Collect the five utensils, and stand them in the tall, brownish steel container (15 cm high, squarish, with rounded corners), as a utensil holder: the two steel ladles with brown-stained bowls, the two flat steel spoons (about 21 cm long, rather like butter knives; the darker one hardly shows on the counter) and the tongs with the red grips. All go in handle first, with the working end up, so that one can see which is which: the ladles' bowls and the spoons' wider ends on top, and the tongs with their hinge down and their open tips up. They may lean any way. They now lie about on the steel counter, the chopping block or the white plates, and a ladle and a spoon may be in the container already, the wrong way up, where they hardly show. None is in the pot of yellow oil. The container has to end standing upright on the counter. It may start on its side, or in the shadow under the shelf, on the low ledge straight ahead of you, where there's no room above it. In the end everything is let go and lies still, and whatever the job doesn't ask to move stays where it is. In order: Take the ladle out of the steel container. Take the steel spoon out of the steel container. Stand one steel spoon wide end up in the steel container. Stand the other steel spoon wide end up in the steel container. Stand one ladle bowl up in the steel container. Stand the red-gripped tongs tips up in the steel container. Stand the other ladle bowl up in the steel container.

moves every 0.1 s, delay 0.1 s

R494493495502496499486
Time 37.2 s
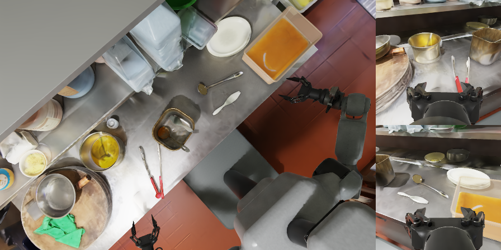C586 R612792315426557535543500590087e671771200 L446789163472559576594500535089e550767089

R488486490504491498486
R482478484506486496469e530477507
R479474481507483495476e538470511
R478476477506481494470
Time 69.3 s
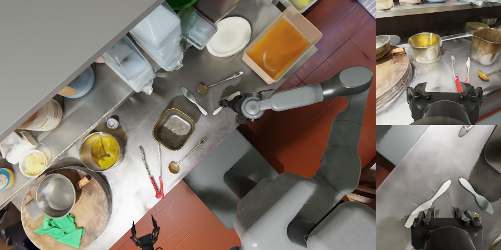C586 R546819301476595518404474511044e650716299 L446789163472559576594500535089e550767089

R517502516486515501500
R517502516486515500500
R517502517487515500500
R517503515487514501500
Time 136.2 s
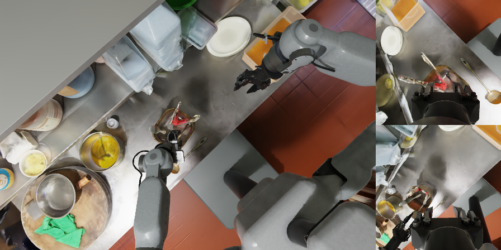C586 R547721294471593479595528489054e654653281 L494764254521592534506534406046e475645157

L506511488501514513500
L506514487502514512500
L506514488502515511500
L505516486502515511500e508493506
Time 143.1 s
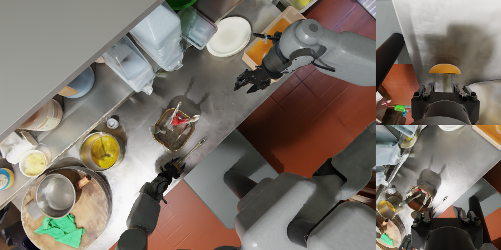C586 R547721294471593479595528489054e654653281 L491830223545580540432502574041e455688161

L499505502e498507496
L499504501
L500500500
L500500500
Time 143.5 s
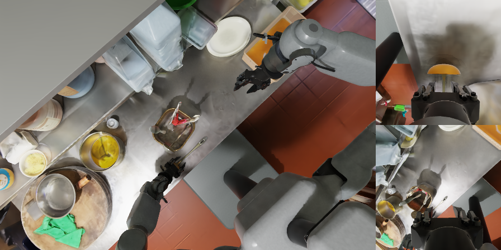C586 R547721294471593479595528489054e654653281 L492831224545580540433501574041e455689160

hold
hold
L499500500500500500460
L499500500500500500460
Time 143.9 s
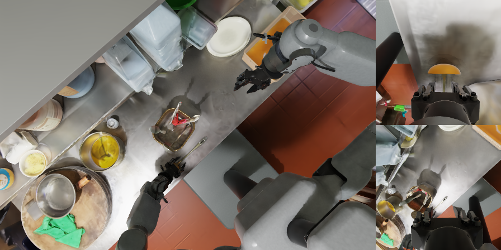C586 R547721294471593479595528489054e654653281 L492831224545580540433501574019e455689160

L499500500500500500472
L499500500500500500491
L499500500500500500492
L499500500500500500492
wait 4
L500486500
L501472500
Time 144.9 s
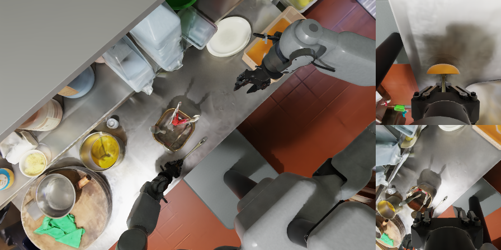C586 R547721294471593479595528489054e654653281 L491828224545580539433501574010e456685157

L503455501500496500492
L505447498499493500492
L510443496498489500492e515449472
L512443494497485501492e520447471
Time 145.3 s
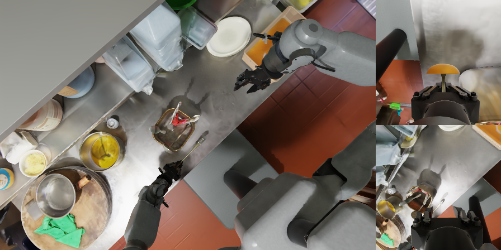C586 R547721294471593479595528489054e654653281 L491810223540581542425502566010e459672149

L514445492497483501492
L515447492497483501492
L515448492496483501492e532455469
L515447493497483501492e538454472
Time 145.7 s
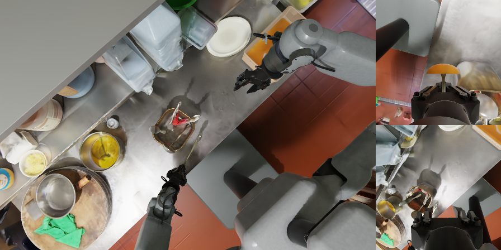C586 R547721294471593479595528489054e654653281 L495789220526585546410505543010e470653136

L513451494496483502492
L511455496495483502492
L509460501495485501492
L507463504495485501492
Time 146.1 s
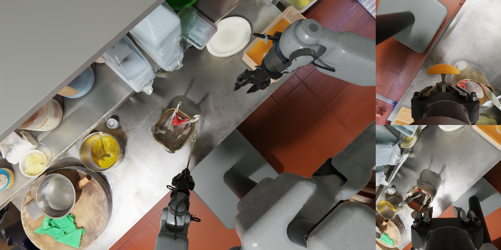C586 R547721294471593479595528489054e654653281 L499769218512589543401507513010e487636129

L504468508493484501492e535472506
L504472510493485501492e535472515
L500476513493486501492
L499479514492486500492
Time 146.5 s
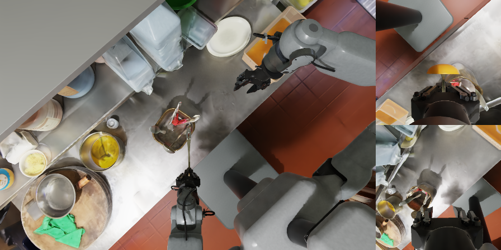C586 R547721294471593479595528489054e654653281 L501760220504593535401508491010e498627133

L497482518491485499492
L496485520491485499492
L495488521491486499492
L495490521491486499492
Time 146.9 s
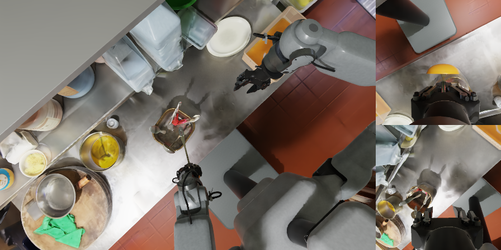C586 R547721294471593479595528489054e654653281 L501754227501598522406508467010e508621146

L494492523491486498492e503501536
L493494523490486498492e495505536
L495497525490486496492
L494498527490486497492
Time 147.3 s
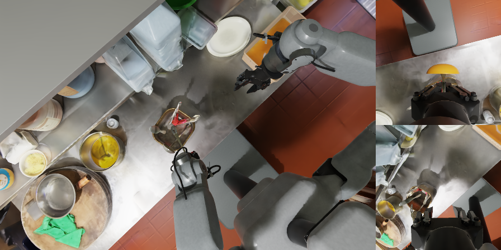C586 R547721294471593479595528489054e654653281 L500752235503600507416506446010e510622162

L490499527490485497492e479518536
L489500527490485497492e451528526
L495502527492487495492
L498502525493490496492
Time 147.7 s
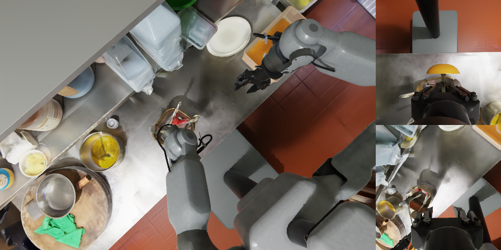C586 R547721294471593479595528489054e654653281 L497752244508599493430500428010e503629175

L496502519494492497492e481521522
L497501512497496498492e479516508
L499501510498497498492
L500501509497496498492
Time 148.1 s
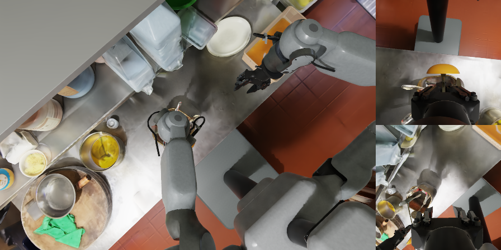C586 R547721294471593479595528489054e654653281 L496752250512598487437498423010e496636183

L498501509497496499492e483516507
L496501507498496500492e477518502
L501501507499497498492
L502500506498498498492
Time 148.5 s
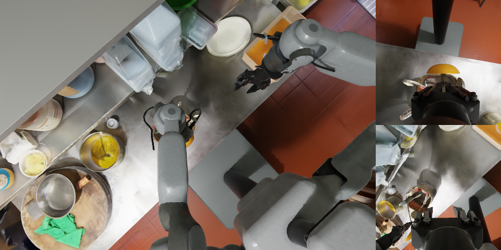C586 R547721294471593479595528489054e654653281 L495753252514598484441495419010e491641185

L499500506498498499492e483517503
L499501506498498499492e478520501
L501501505499498498492
L502500503
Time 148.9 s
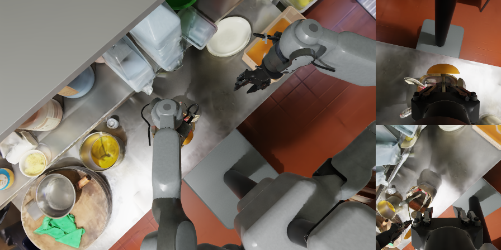C586 R547721294471593479595528489054e654653281 L495753254516597481444494417010e486646186

Le494505499
Le495504498
hold
hold
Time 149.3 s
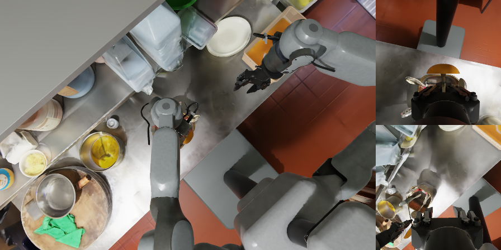C586 R547721294471593479595528489054e654653281 L495753254517597482444494417010e485648187

hold
L500510500
L500520500
L501531498e482524504
L500536498e478529505
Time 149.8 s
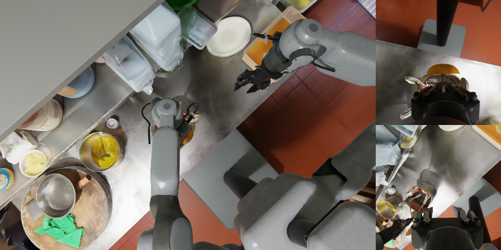C586 R547721294471593479595528489054e654653281 L494760255515597482444493417010e483651188

L504527499
L504526500
L501531501
L501526498e486524503
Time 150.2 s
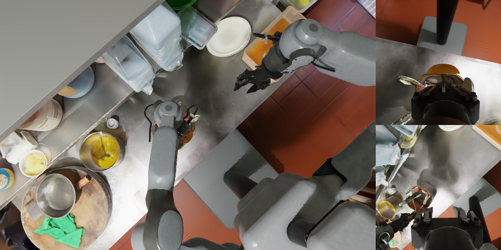C586 R547721294471593479595528489054e654653281 L495772255516597482444494417010e478659190

L500527497e484527502
L502529500
L503524499
L500519499
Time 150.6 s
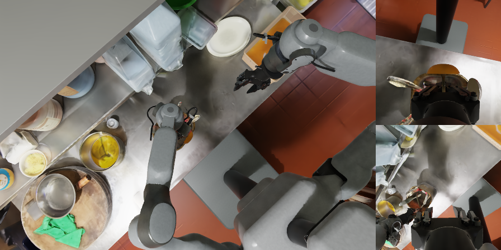C586 R547721294471593479595528489054e654653281 L495782254517597482444494417010e474668191

L499518500e491520501
L499518499e490522500
L502511500
L501508501
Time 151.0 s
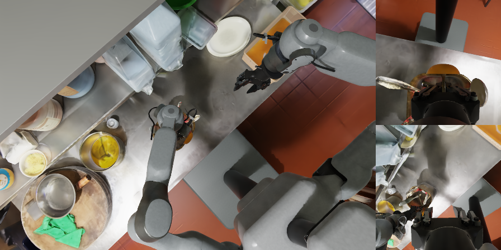C586 R547721294471593479595528489054e654653281 L495788254516597481444493418010e471673192

L500508501
L500508500e494513499
L499507500e494513498
L500505501
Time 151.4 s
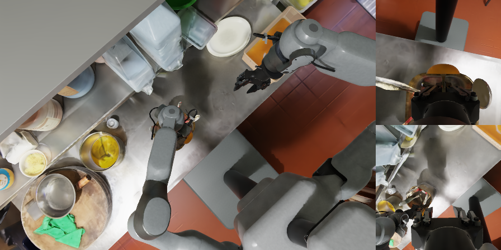C586 R547721294471593479595528489054e654653281 L495791254516597481444494418010e470676192

L500504501
L500505501
L500506500
L500504500e496509499
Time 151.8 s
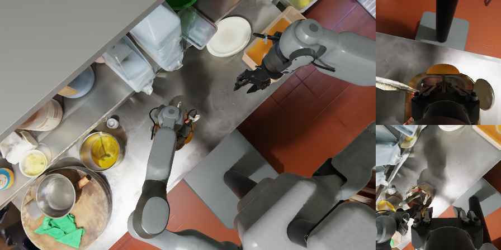C586 R547721294471593479595528489054e654653281 L495793254517597481444494417010e470678192

Le496508498
hold
hold
hold
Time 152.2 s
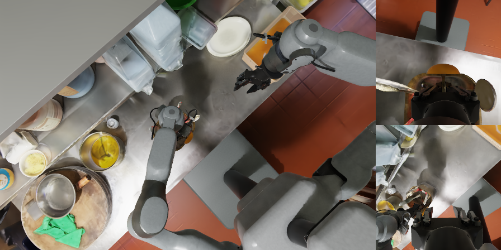C586 R547721294471593479595528489054e654653281 L495794254517597481444494417010e469680192

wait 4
L500500500500500500520
L500500500500500500520
L500500500500500500516
L499500500500500500505
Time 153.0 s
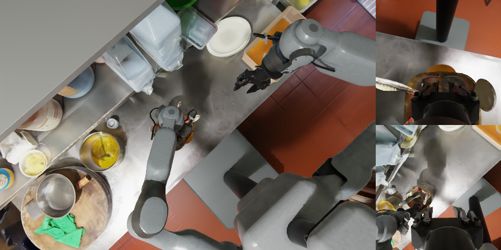C586 R547721294471593479595528489054e654653281 L495794255517597482444494417027e469680192

hold
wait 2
L499487502
L497474504
L492457508501499500500
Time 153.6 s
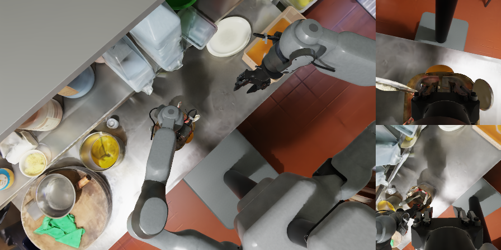C586 R547721294471593479595528489054e654653281 L494787255517597480444493418028e469676189

L489448507501497500500
L481450501503491499500
L476455494504486498500e498469469
L472466485504483497500e497471464
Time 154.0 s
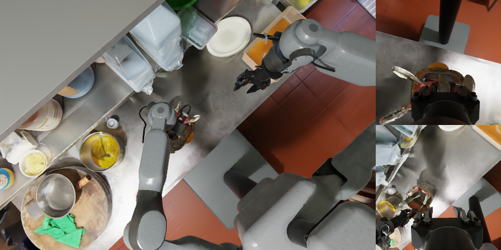C586 R547721294471593479595528489054e654653281 L488770254521597485454497411028e468669182

L472473483504482497500
L472478480503482497506
L474477481503483497506
L475477481504483496507e501482464
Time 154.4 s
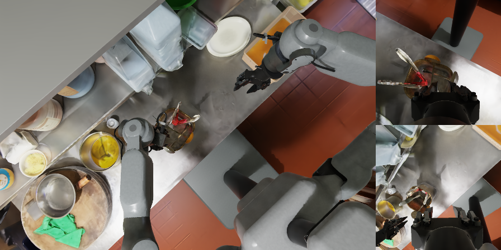C586 R547721294471593479595528489054e654653281 L477759248528596497478503403032e466662166

L474477481504482496500e504481464
L472477480503482497505
L473477481503482497500
L474477481504482497505
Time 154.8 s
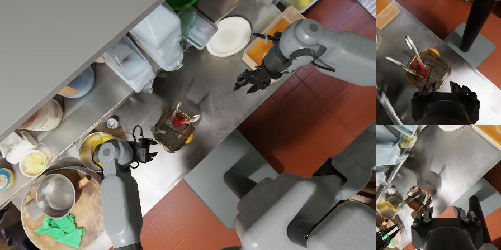C586 R547721294471593479595528489054e654653281 L466750241532594510504509400038e466657151

L474476482504482497500e506490467
L474476481504482496506e508489470
L472476482504482497500
L471477481504481497505
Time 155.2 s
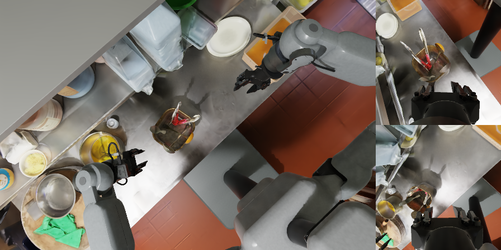C586 R547721294471593479595528489054e654653281 L456741233533591524530514406044e467655138

L473476482504482496500
L472476482504482496505e509495475
L471476482504482497500e511493477
L471476482503481497506
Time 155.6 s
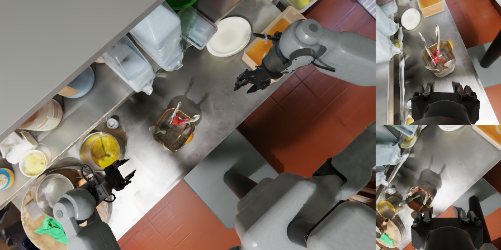C586 R547721294471593479595528489054e654653281 L445731226530588536554516417049e470656126

L472476482504481496500
L472476481504482497505
L472475481504482497500
L484484490503490498500e508495491
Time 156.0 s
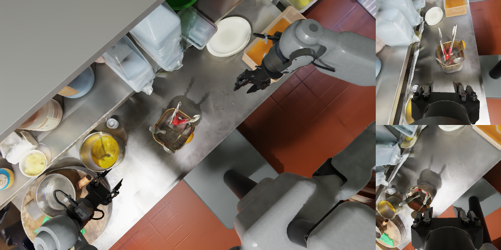C586 R547721294471593479595528489054e654653281 L433721219523584549576516437054e473656117

L494495497501497499500e505493500
hold
hold
hold
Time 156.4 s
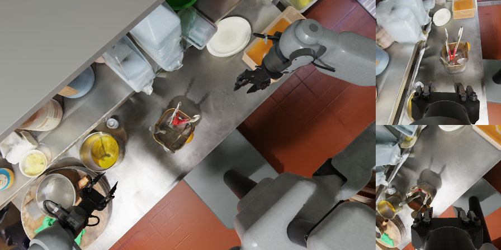C586 R547721294471593479595528489054e654653281 L432720218523584549577516438054e474655116

hold
hold
hold
hold
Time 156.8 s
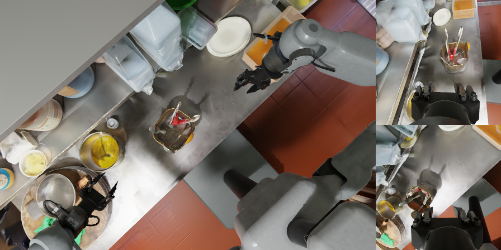C586 R547721294471593479595528489054e654653281 L432720218523584549577516438054e474655116

hold
hold
hold
hold
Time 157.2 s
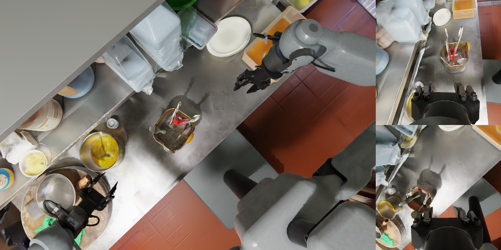C586 R547721294471593479595528489054e654653281 L432720218523584549577516438054e474655116

hold
hold
hold
hold
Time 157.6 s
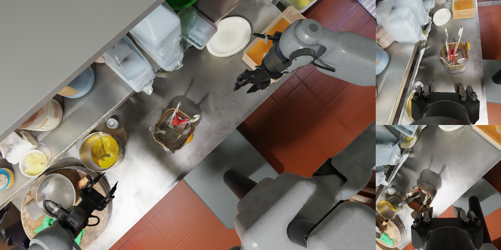C586 R547721294471593479595528489054e654653281 L432720218523584549577516438054e474655116

done
